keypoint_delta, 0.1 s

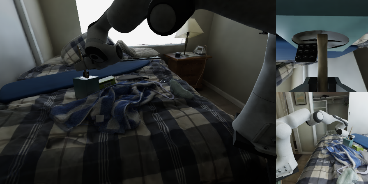R -327 246 798, -83 40 39, -47 -12 -88, 13. Camera 518, 0 46 89, 100 1 0

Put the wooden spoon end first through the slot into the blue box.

R500501500494498488506502511
